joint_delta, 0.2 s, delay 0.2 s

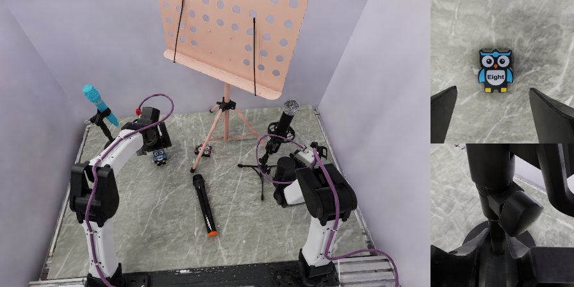R joints 7 111 31 67 55 13, 397 -392 76, 65 -75 -12, -76 -65 -4, 16. L joints -15 123 100 -39 -15 -27, 490 203 87, 51 12 -85, 26 -97 2, 83. Camera -84 -25 924, 57 -2 -82, -6 -100 -2

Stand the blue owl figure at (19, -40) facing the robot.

R500499498508501501484 L493506505483494490501
